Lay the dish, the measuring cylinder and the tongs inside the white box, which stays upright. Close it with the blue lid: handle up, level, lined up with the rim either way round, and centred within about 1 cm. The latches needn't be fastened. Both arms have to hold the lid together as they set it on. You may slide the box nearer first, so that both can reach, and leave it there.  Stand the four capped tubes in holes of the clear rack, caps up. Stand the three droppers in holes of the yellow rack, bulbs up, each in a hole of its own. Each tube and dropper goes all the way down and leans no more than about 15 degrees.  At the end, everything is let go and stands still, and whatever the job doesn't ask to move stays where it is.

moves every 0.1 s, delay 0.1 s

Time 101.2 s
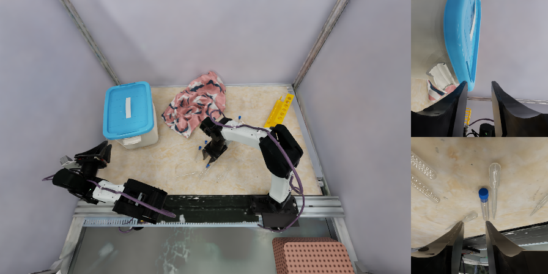C561 R499701327483598492574507433025 L391659332495507600501400507028

R509497488494500495500
R509497488495500494500
R508497489495499495500
R507498491496499496500
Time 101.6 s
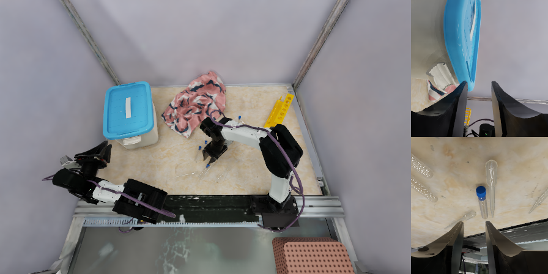C561 R499701326484598490574505432025 L391659332495507600501400507028

R506499494497499497500
R505501496498500498500
R502501498
hold
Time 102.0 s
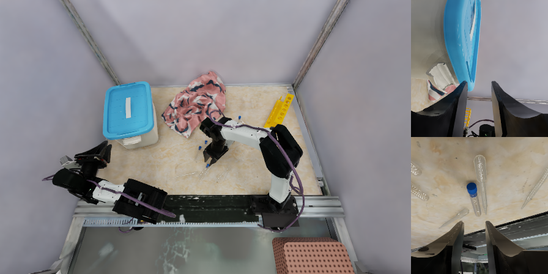C561 R500700324487598487574501433025 L391659332495507600501400507028

hold
hold
R498506499501499500508
R496511497501499500508
R494523493500498500506
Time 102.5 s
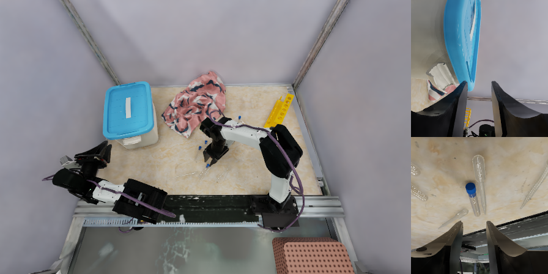C561 R501700323488598487574501433030 L391659332495507600501400507028

R493533489
R495536491
R496532494
R494521500
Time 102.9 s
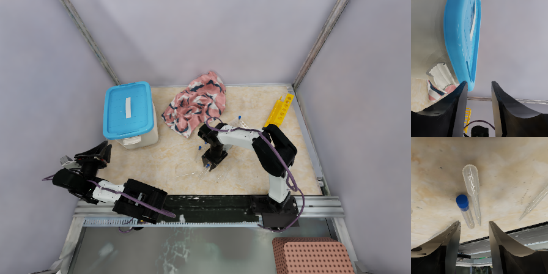C561 R500708320490598485576497435033 L391659332495507600501400507028

R494514502503501502500
R496510501
R498509500
R501508499
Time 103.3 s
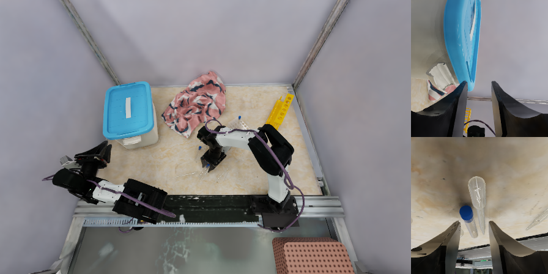C561 R498711320488598486576500435033 L391659332495507600501400507028

R502508499
R502507499
R502506499
R502506499
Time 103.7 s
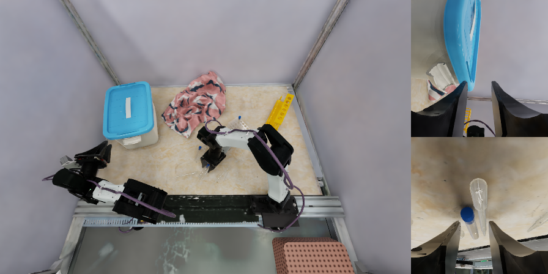C561 R498712320488598487576500435033 L391659332495507600501400507028

R502505499
R501504500
hold
hold
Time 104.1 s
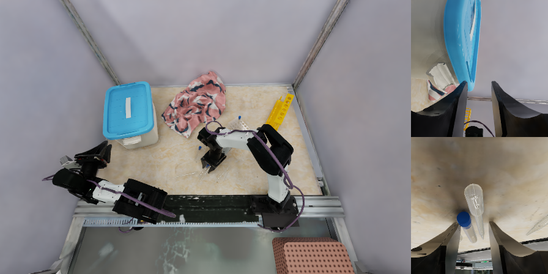C561 R498713320488598486575500434033 L391659332495507600501400507028

hold
hold
R501500500500500500467
R501500500500500500467
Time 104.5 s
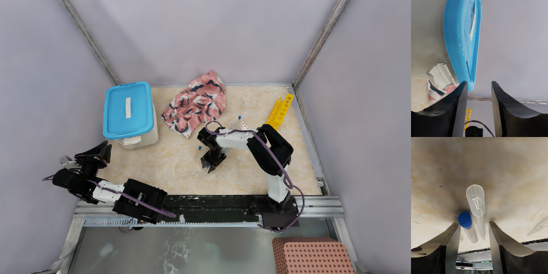C561 R498713320488598487575500434027 L391659332495507600501400507028

R501500500500500500480
R501500500500500500484
R501500500500500500484
R501500500500500500484
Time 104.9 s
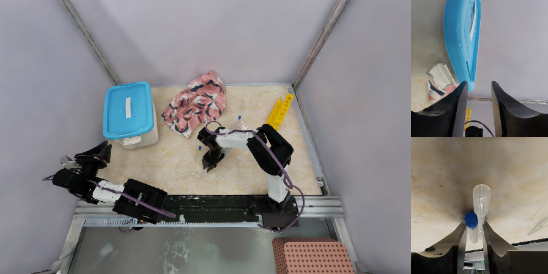C561 R498713320488598486575500434017 L391659332495507600501400507028

R501496500
R501492500
R502481501501499500490
R502471501501498500490
R512465515512491500490
R521459528523484500490
R530454546537478502490
R538455555545474502490
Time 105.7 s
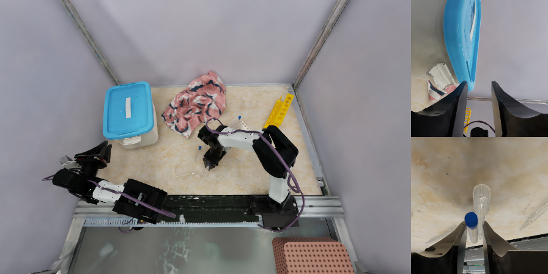C561 R501707322489599495580506441017 L391659332495507600501400507028

R547458565551473500490
R546456573556473498490
R546450579560474495490
R545444582563476493490
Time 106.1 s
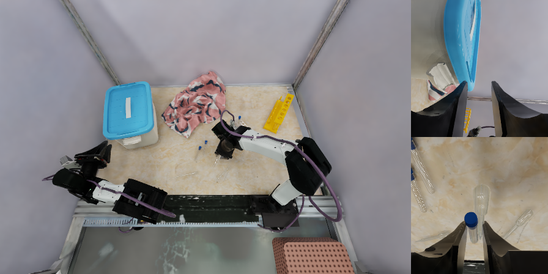C561 R515698335484593532591526468017 L391659332495507600501400507028

R547438582564479492490
R548433579564482491490
R545430572563483490490
R541427566562483490490
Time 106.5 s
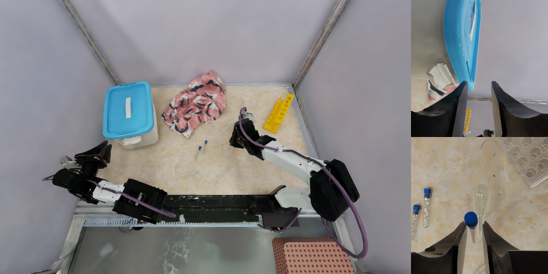C561 R532689353480568571596529499017 L391659332495507600501400507028

R540434557555485489490
R541441551549488489490
R533451543540488488490
R523460537534487487490
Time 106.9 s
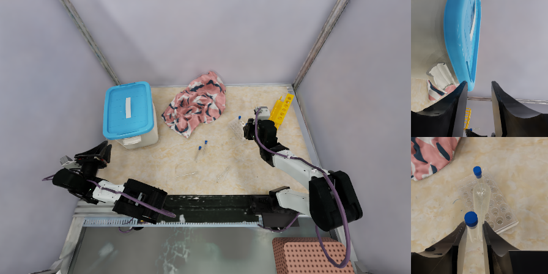C561 R549682366480538590598515515017 L391659332495507600501400507028

R505471535525488490490
R494478535519490493490
R489483531516493497490
R491482529515495499490
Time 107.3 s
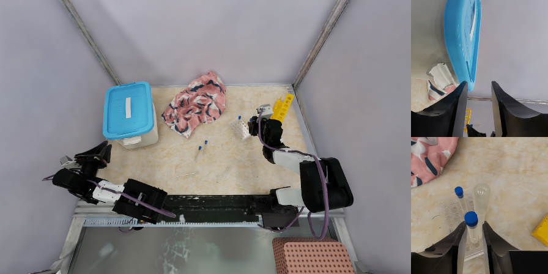C561 R553684374476529593597504524017 L391659332495507600501400507028

R494474526516497500490
R494469523517497501490
R495466520516497501490
R496467517514497501490
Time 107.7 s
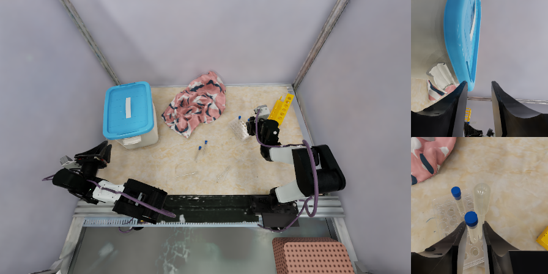C561 R553688377475528593597503525017 L391659332495507600501400507028

R496467515513498500490
R496468514512498500490
R497469514512498500490
R497469514512498500490
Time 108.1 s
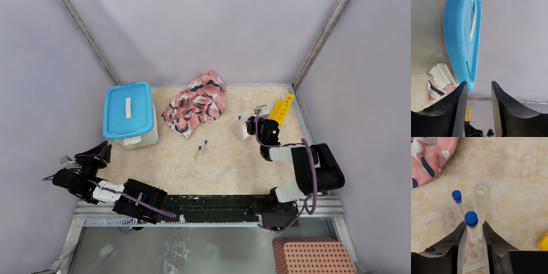C561 R552687377475526593597503525017 L391659332495507600501400507028

R497471513511498500490
R498479509508498500490
R499488504504499500490
R500496501
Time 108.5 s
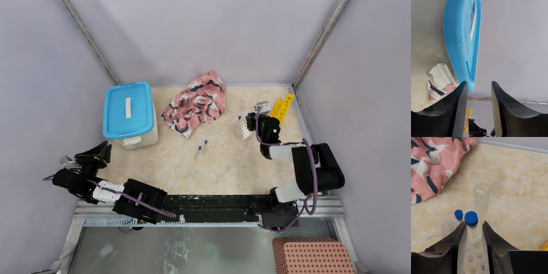C561 R551680381473517595596500527017 L391659332495507600501400507028

hold
hold
R502506495494500500490
R502513490489500499490
R501515482480500497490
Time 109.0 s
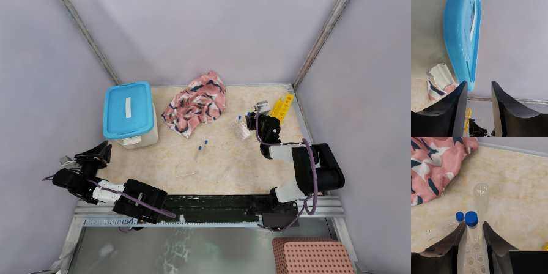C561 R551680381473517595596500528017 L391659332495507600501400507028

R499516475474500495490
R498515466468500493490
R497519457463500491490
R495528448456500489490
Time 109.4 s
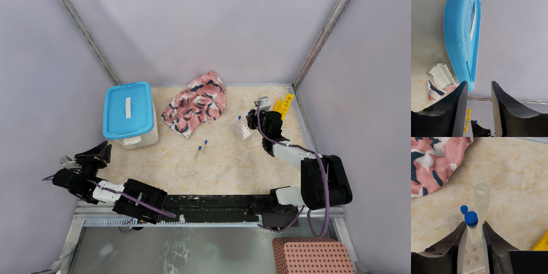C561 R550676377472531591596502529017 L391659332495507600501400507028

R496535441452500487490
R496541438447502485490
R495544435445502483490
R493551434441503481490
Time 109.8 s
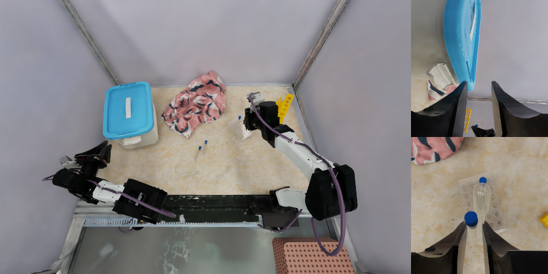C561 R545675368472560575595503532017 L391659332495507600501400507028

R494560431438504479490
R494563430438505477490
R494558431440505477490
R492551439446505478490
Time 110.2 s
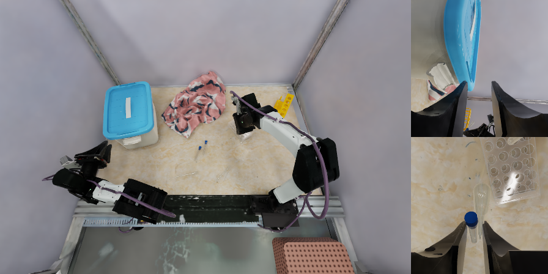C561 R537687358482591537595506532017 L391659332495507600501400507028

R492545445451505480490
R498538451460504483490
R504533454468504486490
R509527461477503489490
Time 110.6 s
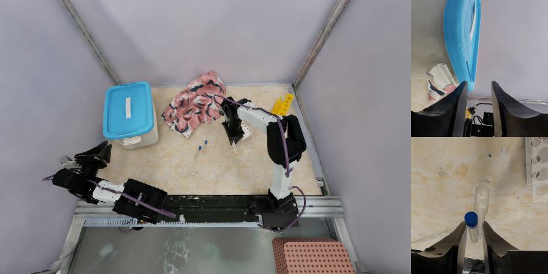C561 R531702350496600500596504529017 L391659332495507600501400507028

R509525469484503492490
R509523474488502493490
R508523476489502494490
R509521476490501494490
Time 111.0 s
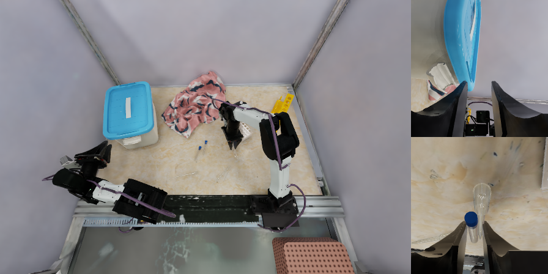C561 R532707348499600492596503527017 L391659332495507600501400507028

R509519476490501494490
R509515476490501494490
R509512476490501494490
R510511475489501494490
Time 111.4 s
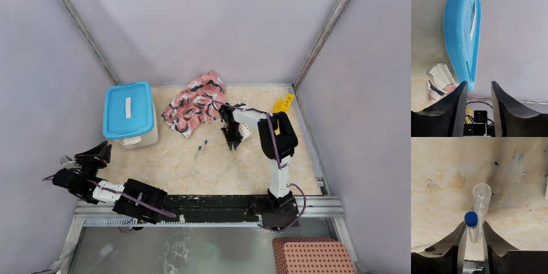C561 R531710348499600492596503527017 L391659332495507600501400507028

R510510474489501493490
R510510474489501493490
R510510474489501493490
R510508476490501494490
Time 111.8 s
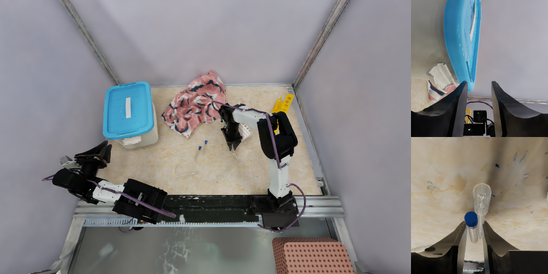C561 R531711347499600491596503527017 L391659332495507600501400507028

R508504482492501495490
R506501488495500497490
R504500494497500498490
R502499497
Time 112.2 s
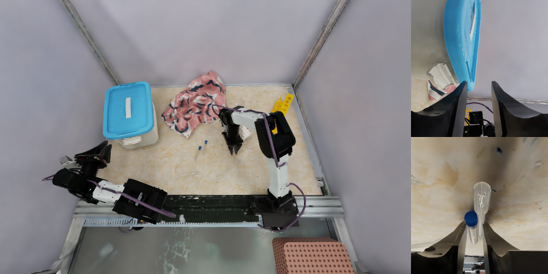C561 R533713342503599484597501526017 L391659332495507600501400507028

hold
hold
hold
hold
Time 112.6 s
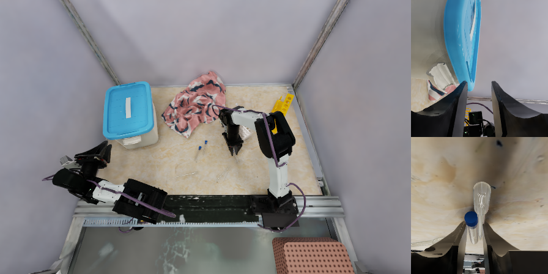C561 R534713341504598483597501526017 L391659332495507600501400507028

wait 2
R500499501501500500522
R500499501501500500522
R500499501501500500520
R499499501
R500500501
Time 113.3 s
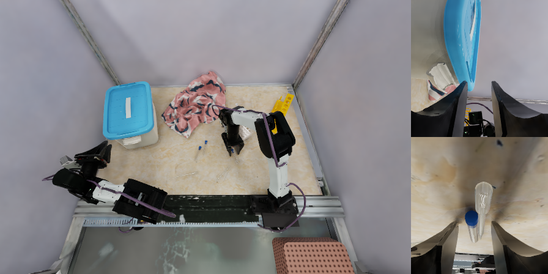C561 R533713341504598483597501526038 L391659332495507600501400507028

R500500501
hold
R500494502
R499489503
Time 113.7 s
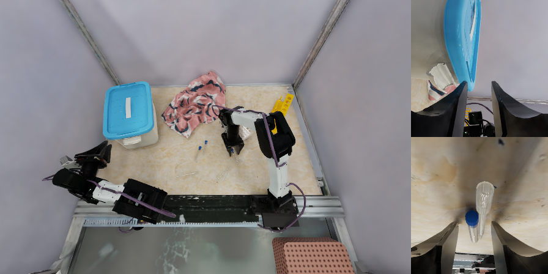C561 R533713341504598483597501526038 L391659332495507600501400507028

R499478505
R498468507502500501500
R495463521507499503500
R492463532510499504500
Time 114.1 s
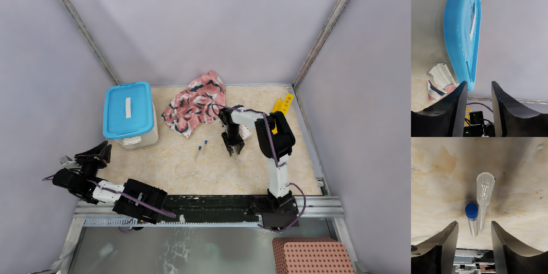C561 R533710341505598481597500526038 L391659332495507600501400507028

R493466538511499504500
R495471541510499503500
R500480532506499501500
R504489522
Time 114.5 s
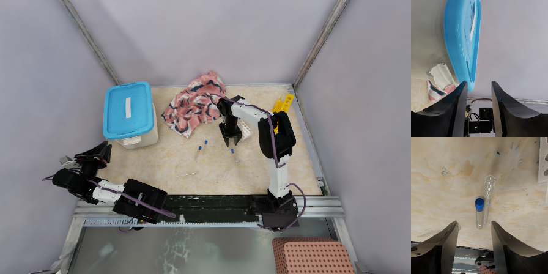C561 R529701351500600492596502527038 L391659332495507600501400507028

R507499511
R508501506
R506500506
R505498508
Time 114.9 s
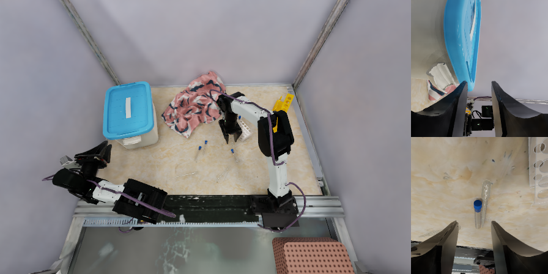C561 R529700353501600491596501527038 L391659332495507600501400507028

R504499509
R504499509
R504499508
R503500504
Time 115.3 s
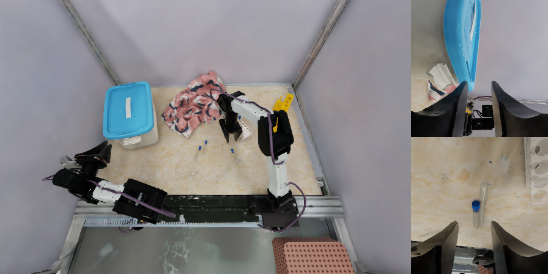C561 R530699355501600492596501527038 L391659332495507600501400507028

hold
hold
hold
hold
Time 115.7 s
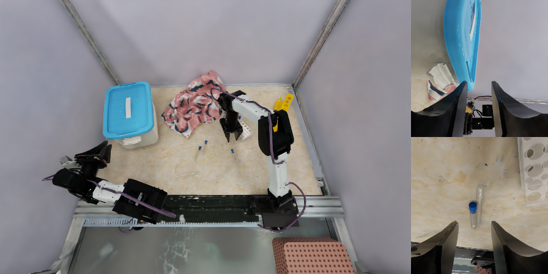C561 R531699356501600493596501527038 L391659332495507600501400507028

R501506499501499498494
R502512499502497495494
R505523499502495493500
R507535497502493491500
R504537497502494493500
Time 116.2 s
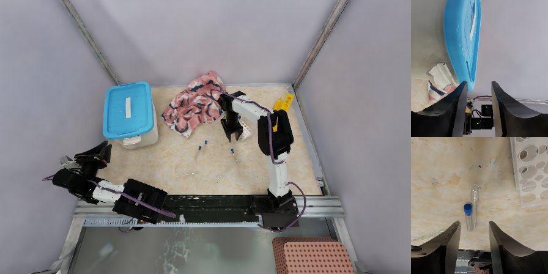C561 R533702356506600493596497529032 L391659332495507600501400507028

R501533498502495496500
R498522502503497499500
R498515504504498501500
R497511502503499501500
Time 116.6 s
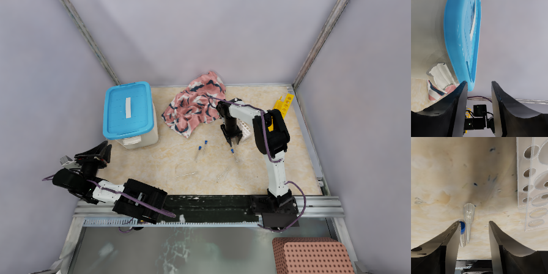C561 R534710355511599493594492533032 L391659332495507600501400507028

R498509500
R498507499
R499506499
R499506498
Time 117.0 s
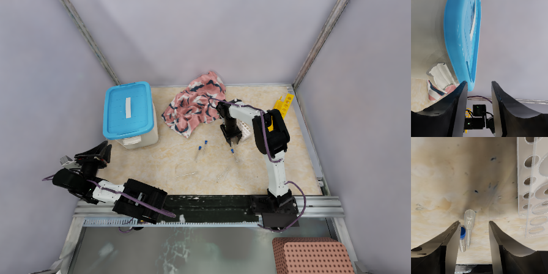C561 R534711355510599495594492533032 L391659332495507600501400507028

R499506498
R499506498
R499505498
R499503499
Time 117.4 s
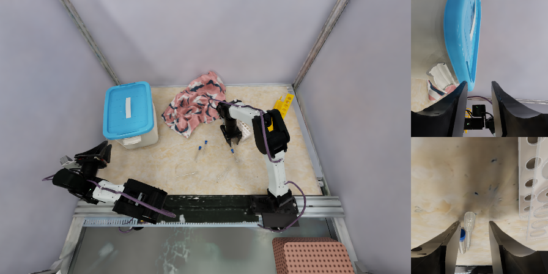C561 R534712355510599495594492533032 L391659332495507600501400507028

hold
hold
hold
hold
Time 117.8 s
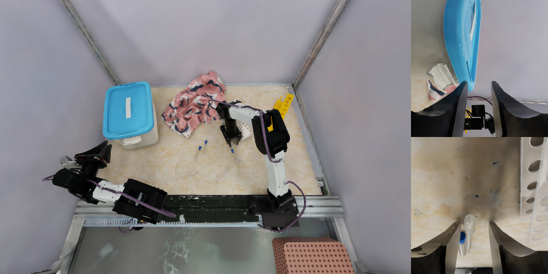C561 R534713355510599495594492533032 L391659332495507600501400507028

hold
hold
hold
R500499499500500500467
R500499499500500500467
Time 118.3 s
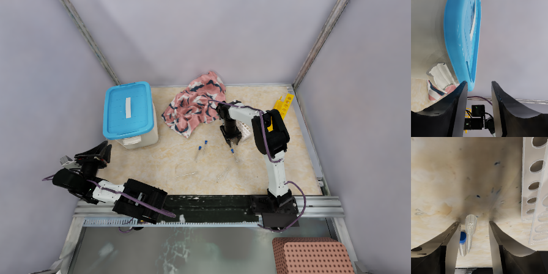C561 R533713355510599495594492533026 L391659332495507600501400507028

R500499499500500500480
R500499500500500500491
R500499500500500500491
R500499500500500500491
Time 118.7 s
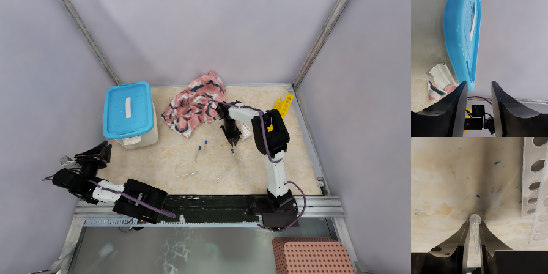C561 R534713355510599495594492533010 L391659332495507600501400507028

R500494500
R500490500
R500479501
R501468502
R509454510508502502491
R518445517515504504491
R534433527525507506491
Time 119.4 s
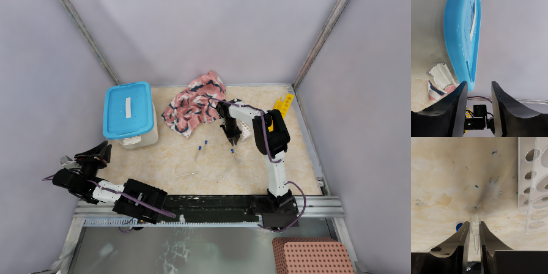C561 R534708355510599496594492533010 L391659332495507600501400507028

R548427535532510507491
R560428543537512506491
R562431551541512506491
R562433555543511505491
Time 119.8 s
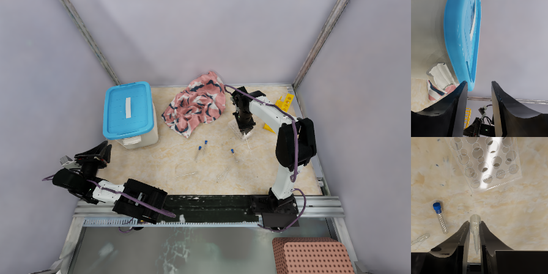C561 R548688362505597522597490521010 L391659332495507600501400507028

R562433558544510504491
R563427562548510503491
R564421566551509502491
R565416566554509501491
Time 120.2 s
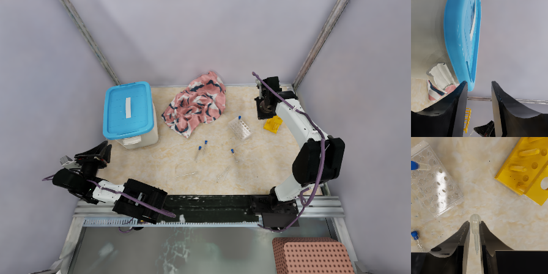C561 R568672375507583555599489503010 L391659332495507600501400507028

R566411565557507501491
R565415561556506500491
R564418556556505498491
R558433549550503498491
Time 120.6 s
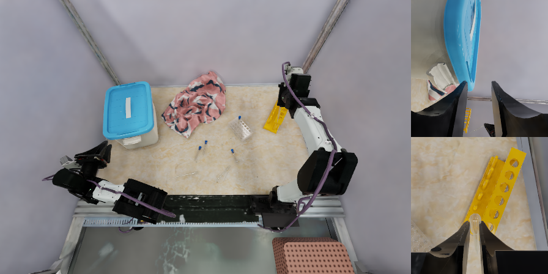C561 R590656389517553583599492485010 L391659332495507600501400507028

R553448542544502498491
R543463536535500499491
R535476533528499499491
R521482533521498499491
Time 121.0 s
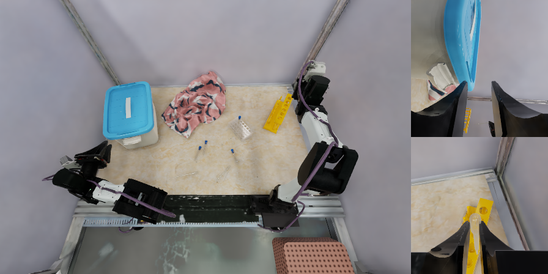C561 R607650399524525594597497476010 L391659332495507600501400507028

R513483534517497499491
R507485530514497499491
R506484526513497499491
R504478520513497498491
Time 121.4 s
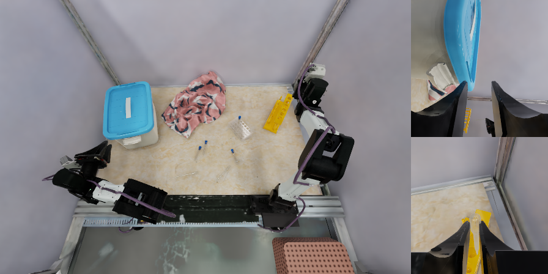C561 R611656406524521595597499476010 L391659332495507600501400507028

R504474516513498498491
R503471513513498498491
R503470512512498498491
R504471510511498498491
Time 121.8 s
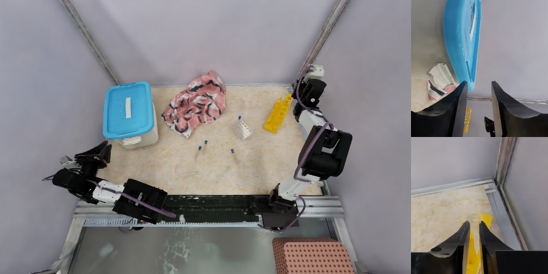C561 R611658408524519595597499476010 L391659332495507600501400507028

R504473510511498499491
R504473509510498499491
R503474509510498499491
R502475508509498499491
